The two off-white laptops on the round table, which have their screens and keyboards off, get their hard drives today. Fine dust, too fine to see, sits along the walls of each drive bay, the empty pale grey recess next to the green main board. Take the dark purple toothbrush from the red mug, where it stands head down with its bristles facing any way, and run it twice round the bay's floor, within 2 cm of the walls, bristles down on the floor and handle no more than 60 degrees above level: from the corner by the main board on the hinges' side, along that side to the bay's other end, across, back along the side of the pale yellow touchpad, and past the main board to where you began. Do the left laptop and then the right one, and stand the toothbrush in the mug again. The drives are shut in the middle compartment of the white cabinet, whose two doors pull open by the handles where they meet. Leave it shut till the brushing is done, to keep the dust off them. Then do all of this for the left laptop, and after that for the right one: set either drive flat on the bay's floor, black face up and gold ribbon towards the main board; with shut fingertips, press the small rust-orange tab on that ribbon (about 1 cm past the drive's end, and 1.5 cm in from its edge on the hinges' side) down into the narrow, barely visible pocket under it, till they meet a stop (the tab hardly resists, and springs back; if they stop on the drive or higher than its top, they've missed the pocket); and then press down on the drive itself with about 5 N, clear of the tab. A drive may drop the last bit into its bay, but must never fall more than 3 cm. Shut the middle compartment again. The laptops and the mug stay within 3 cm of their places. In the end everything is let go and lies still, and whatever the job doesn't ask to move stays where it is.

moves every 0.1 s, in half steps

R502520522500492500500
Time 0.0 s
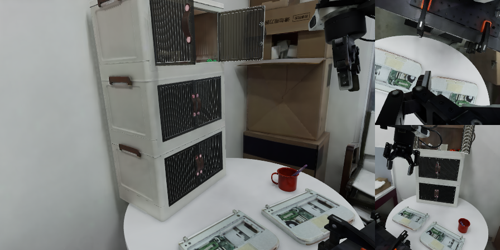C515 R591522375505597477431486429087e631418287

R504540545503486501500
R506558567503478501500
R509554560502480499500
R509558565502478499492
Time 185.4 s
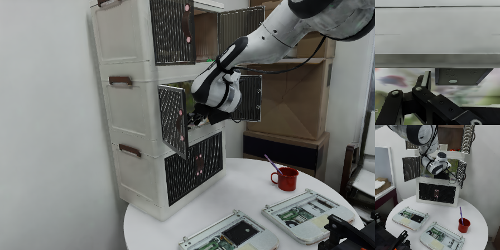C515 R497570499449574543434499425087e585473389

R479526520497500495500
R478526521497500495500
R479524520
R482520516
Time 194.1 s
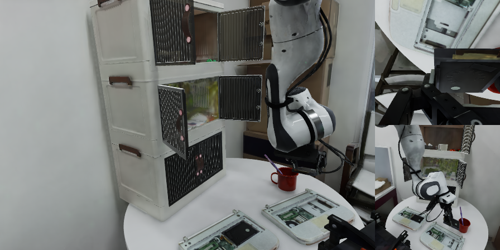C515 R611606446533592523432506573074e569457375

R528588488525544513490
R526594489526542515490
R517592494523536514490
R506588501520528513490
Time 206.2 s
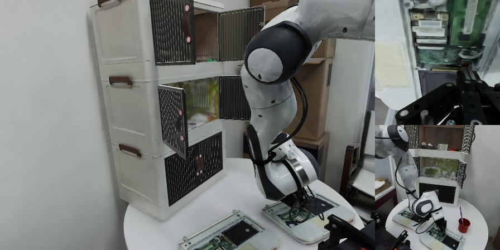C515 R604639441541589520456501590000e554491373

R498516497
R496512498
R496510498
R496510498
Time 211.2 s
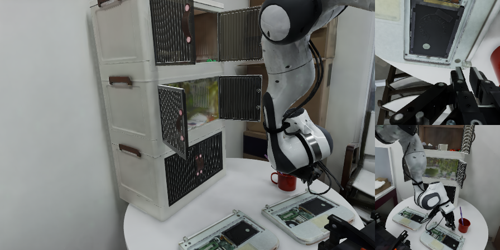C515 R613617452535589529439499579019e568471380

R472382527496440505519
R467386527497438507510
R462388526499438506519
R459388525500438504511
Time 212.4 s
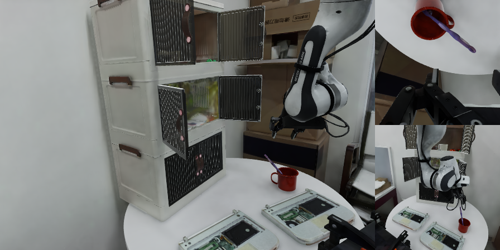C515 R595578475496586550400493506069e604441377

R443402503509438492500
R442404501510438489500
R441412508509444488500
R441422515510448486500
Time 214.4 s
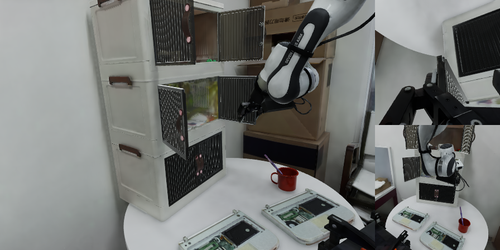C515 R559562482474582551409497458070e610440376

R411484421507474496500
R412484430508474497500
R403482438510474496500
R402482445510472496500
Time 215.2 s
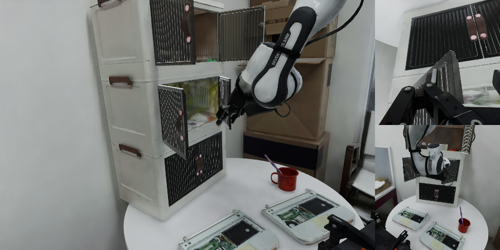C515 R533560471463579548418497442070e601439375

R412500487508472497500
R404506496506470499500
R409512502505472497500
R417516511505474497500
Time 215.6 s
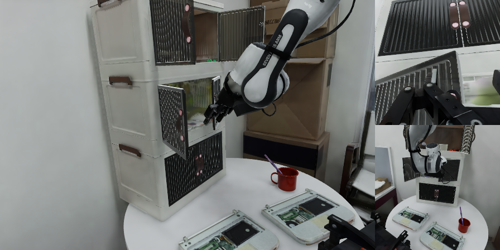C515 R520558471457577546425497434070e600442377

R431516517504476495500
R441516518502478496500
R449516517502480496500
R460516515502482496500e501536525
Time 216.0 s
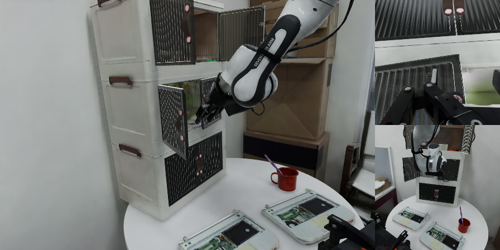C515 R512558475453576544430498429070e601447381

R466518509504484495500e497530518
R472518501501488494500
R469514496502488496500
R465510496502488496500
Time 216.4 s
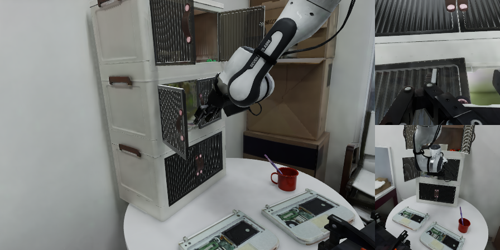C515 R511559477452576543431498428070e602450383

R463508497502486496500
R463510497502486496500
R469512496502488496500
R480516491501488494500
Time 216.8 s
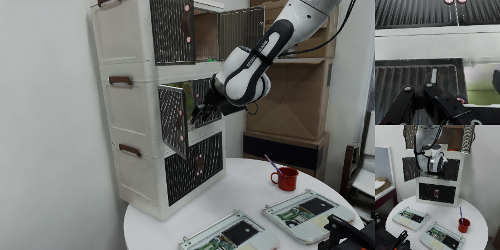C515 R508559479451576543432498427070e602452385

R480512491502488496500
R478510490504490495500
R478508490504490495500
R477508489504490495500
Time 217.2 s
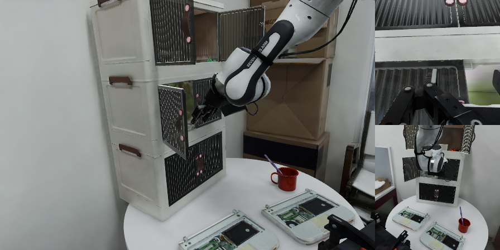C515 R508559479451576542433498426070e603453385

R478508490504490495500
R478506490502492496500
R478506490502492496500
R478506490503492498500
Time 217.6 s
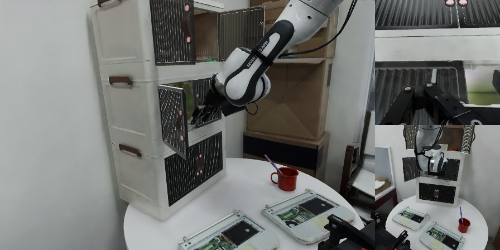C515 R508559479451577542434498425070e603453385

R478506490503492498500
R478504490502494499500
R479502492502494499500
R479502492
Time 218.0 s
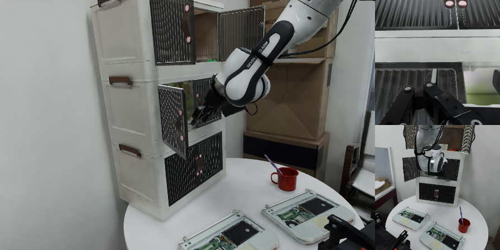C515 R508560478451577541434499425070e603453385

R480500494
R480500494
R481500495
R481500495
R481500495
R481500495
R481500495
R481500495
R481500495
R481500495
R501498476
R525498456
R547498436
R553498437
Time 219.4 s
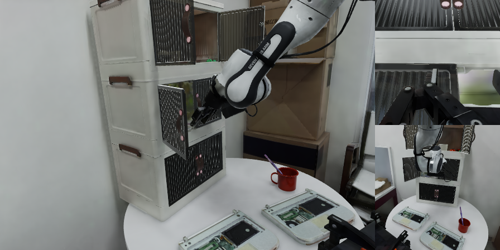C515 R508561476450576541436499423070e603453385

R561496415500492496500
R560492399499486494500
R556488381497480492500
R547486398497484492500
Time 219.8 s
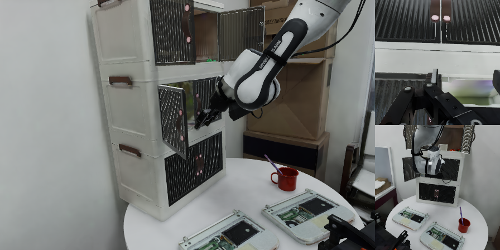C515 R511561466447576537441499419070e608449383

R542488394497484492500
R534490387497482492500
R526492375497478492500
R528494393497482492500
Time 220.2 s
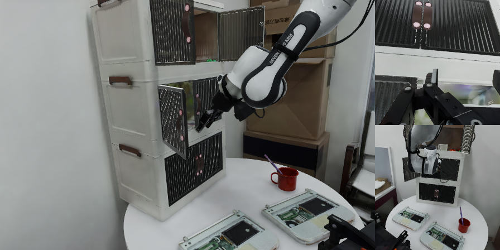C515 R510560454445577532449498414070e612446381

R531496391497482492500
R532496388497480492500
R532498377497478492500
R535500396497484492500
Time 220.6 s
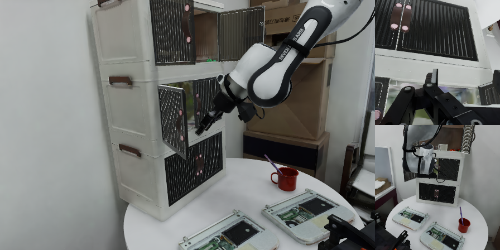C515 R509559442441577525458498409070e616444379

R537502392499484491500
R535502389500484493500
R532500377500480493500
R533498397501486494500
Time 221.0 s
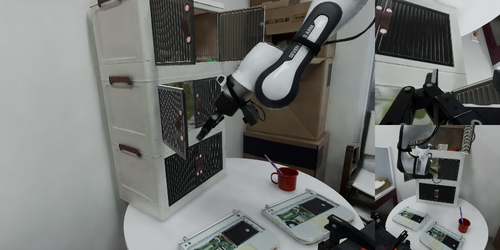C515 R509559430440578519466497406070e618442378

R536498395501486494500
R539500391502486496500
R538500380502484496500
R538500399502488496500
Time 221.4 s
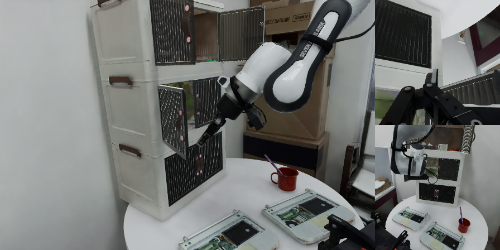C515 R508560418437577515474497403070e618440376

R538500399502488496500
R535500396505486497500
R532502396505486497500
R512502424505490497500
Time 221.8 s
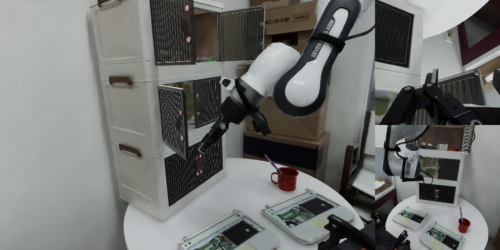C515 R507560406435575510482497402070e616438374

R495502458504496495500
R478500490505500492500
R466500509503502493500
R459500521503504493500
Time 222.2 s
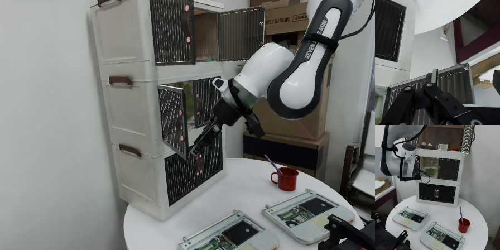C515 R501559404434575509485499401070e611437374

R455504526500506493500
R474512526499506494500
R492516526496506493500
R520520528496508493500
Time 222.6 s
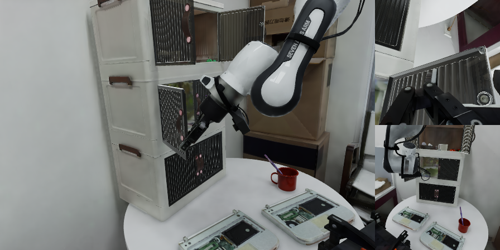C515 R494558409435575511485502401070e607438375

R537520529495508496500
R556516529495512496500
R570514534496514498500
R583508547497516499500
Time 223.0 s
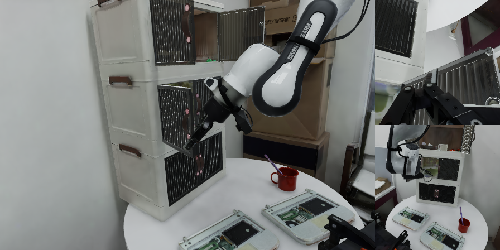C515 R498559413436575513481500402070e610440376

R591504559500518500500
R574502548500516500500
R570500553499516503500
R564500554499516503500
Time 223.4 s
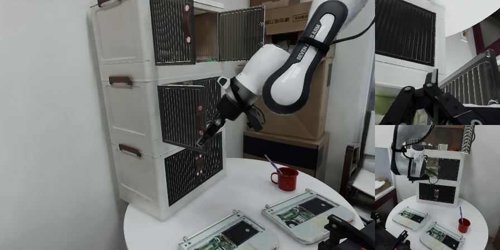C515 R509560423437575518473501404070e616440376

R558500551499514503500
R555500558500514504500
R554502561498514504500
R550506554498512504500
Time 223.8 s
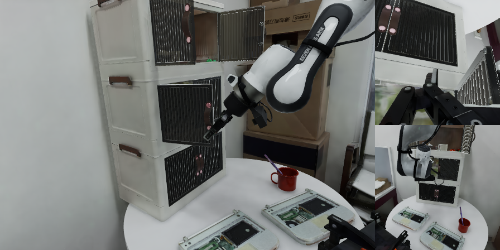C515 R516559434437574524465501406070e621442377

R544508560497514502500
R543510565498514501500
R534512559498512501500
R526512564498514501500
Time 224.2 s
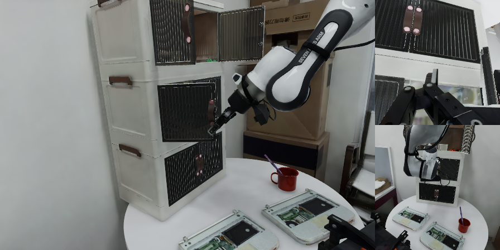C515 R520558446437572529459501409070e626446379

R522514569498516501500
R518516567497516499500
R509518572496518500500
R497518575494520499500
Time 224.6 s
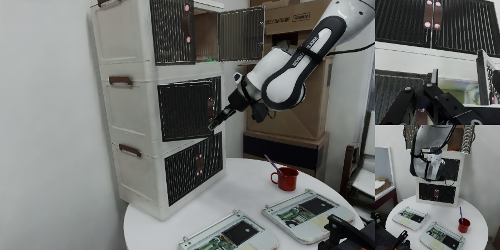C515 R522558458438570535453502412070e626450382

R490518567494520499500
R478518570494520499500
R470516570494522499500
R472514562494520499500
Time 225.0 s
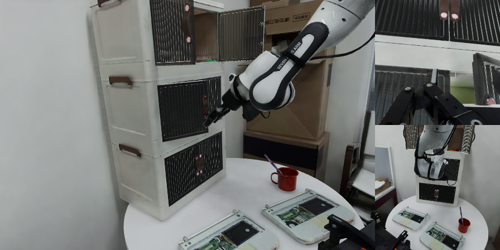C515 R518558469440569540446501416070e620454385

R472514553497518499500
R475514544497516499500
R485514533496514498500
R486512527496514500500
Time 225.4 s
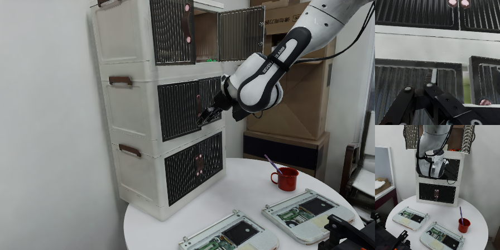C515 R512559476441569543442501419070e612456387

R493512523496512500500
R495512519494512499500
R500510514496510498500
R500510512496510498500
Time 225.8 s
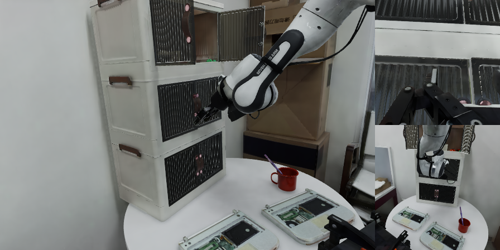C515 R510559480442568544440501420070e609458388

R499510510496510498500
R497508511496510498500
R492504514497508499500
R490500514497508499500
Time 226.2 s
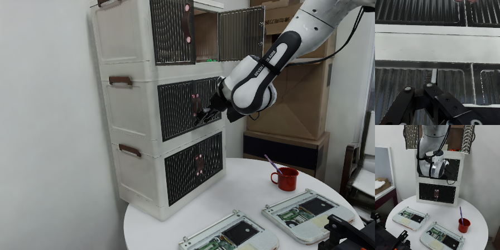C515 R510561480443569545438500422070e608458388

R490498514497506499500
R489496512500506500500
R489496512e474494495
R489494512
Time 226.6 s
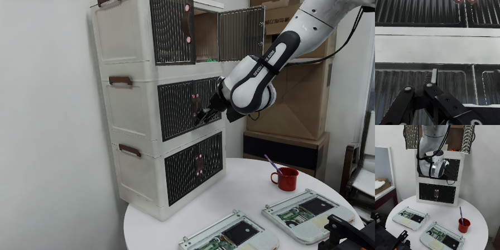C515 R510561481444570545437499423070e607458388

R487494510
R500500500500500500500
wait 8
R523498481500500500509
R546496460500500500509
